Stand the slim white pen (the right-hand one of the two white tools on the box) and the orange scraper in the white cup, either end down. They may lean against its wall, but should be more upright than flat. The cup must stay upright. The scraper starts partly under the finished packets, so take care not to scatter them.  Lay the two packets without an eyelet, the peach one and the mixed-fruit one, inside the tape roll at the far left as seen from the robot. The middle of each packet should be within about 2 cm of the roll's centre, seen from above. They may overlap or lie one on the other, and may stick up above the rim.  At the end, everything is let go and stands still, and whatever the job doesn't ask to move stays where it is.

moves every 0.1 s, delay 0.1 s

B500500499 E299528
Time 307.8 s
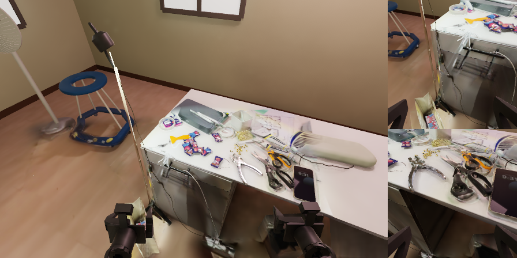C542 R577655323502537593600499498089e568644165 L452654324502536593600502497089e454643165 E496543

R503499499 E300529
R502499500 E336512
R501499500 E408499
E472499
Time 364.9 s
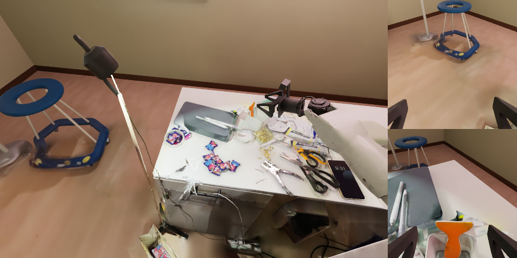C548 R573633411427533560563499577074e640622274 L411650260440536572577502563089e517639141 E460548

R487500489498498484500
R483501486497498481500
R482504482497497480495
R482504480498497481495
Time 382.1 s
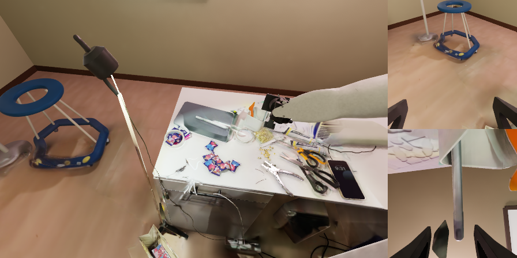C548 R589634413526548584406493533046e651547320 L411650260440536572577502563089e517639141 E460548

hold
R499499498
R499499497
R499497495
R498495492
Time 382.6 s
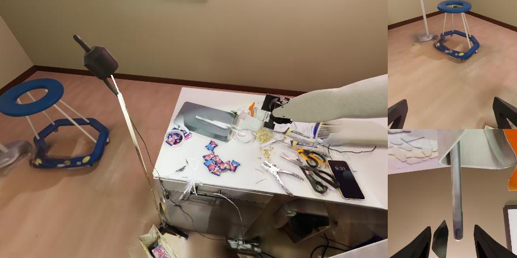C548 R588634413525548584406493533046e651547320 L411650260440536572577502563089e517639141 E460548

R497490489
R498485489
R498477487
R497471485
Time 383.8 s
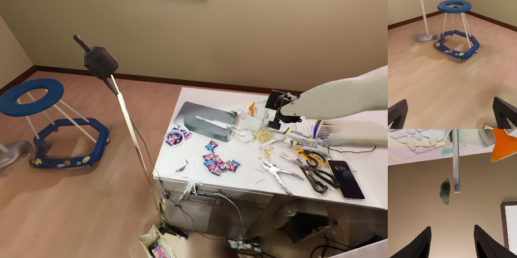C548 R585619399526549583406494533046e652531317 L411650260440536572577502563089e517639141 E460548

R500496502
R500496502
R500496501
R500498501
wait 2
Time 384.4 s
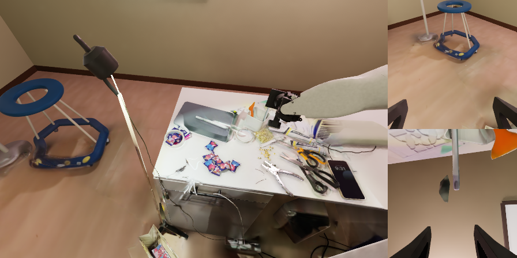C548 R585618400526549584406493533046e652531317 L411650260440536572577502563089e517639141 E460548

hold
hold
hold
hold
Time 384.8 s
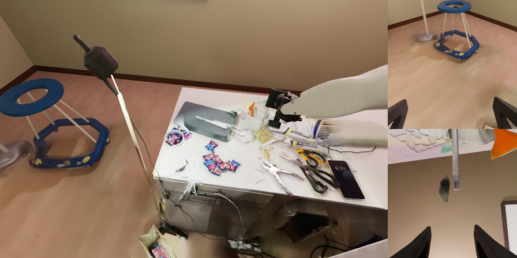C548 R585618400526549583406493533046e652531317 L411650260440536572577502563089e517639141 E460548

hold
hold
hold
hold
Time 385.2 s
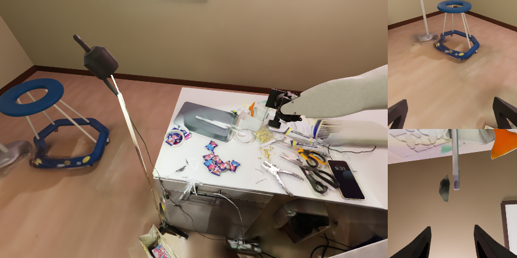C548 R585618400526549584406493533046e652531317 L411650260440536572577502563089e517639141 E460548

hold
hold
hold
hold
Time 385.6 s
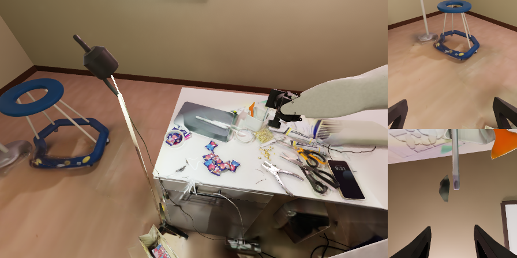C548 R585618400526549584406493533046e652531317 L411650260440536572577502563089e517639141 E460548

done
